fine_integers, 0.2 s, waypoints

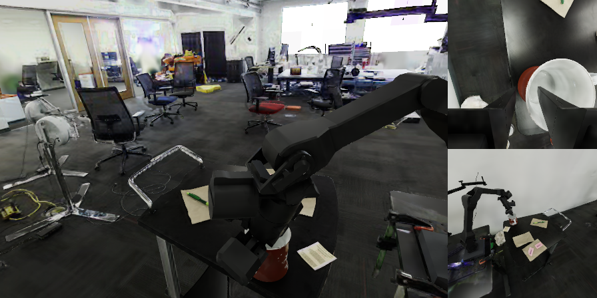R 397 208 82, 29 -23 -93, -26 -95 15, 29. Camera 285 538 453, 42 -81 -41, -90 -44 -4
39703,20784,8225,28881,-3458,4775,2946

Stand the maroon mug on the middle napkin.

39727,20837,8226,28974,-3398,4838,0
